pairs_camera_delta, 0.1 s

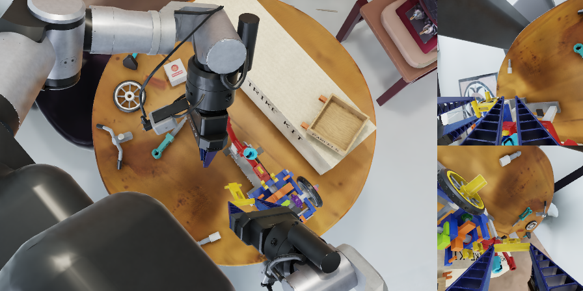R 48 115 1105, -40 -25 88, -92 9 -39, 53. L -29 29 1109, -14 75 65, -29 -66 69, 19. Camera 1312, 0 -16 -99

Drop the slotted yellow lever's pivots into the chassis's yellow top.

R: position x=+13 y=-4 z=-5 rotation rx=+1.9 ry=+2.4 rz=-4.9 grip=-40 | L: position x=-19 y=-22 z=+2 rotation rx=+0.1 ry=+0.0 rz=-0.2 grip=-1
